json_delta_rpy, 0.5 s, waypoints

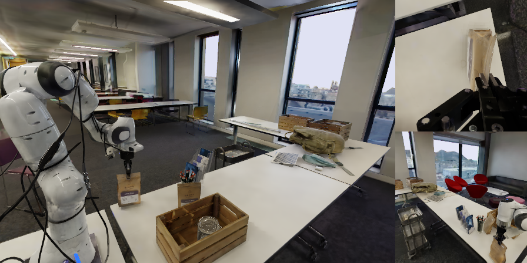R 295 268 183, -3 -2 -100, 26 96 -3, 5. Camera 14 -739 717, 58 77 -26, 80 -59 3

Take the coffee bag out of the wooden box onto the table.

{"arm": {"position": {"x": 5.4, "y": 1.1, "z": -10.3}, "rotation": {"roll": -0.7, "pitch": -0.6, "yaw": 0.0}, "grip": 0.00}}
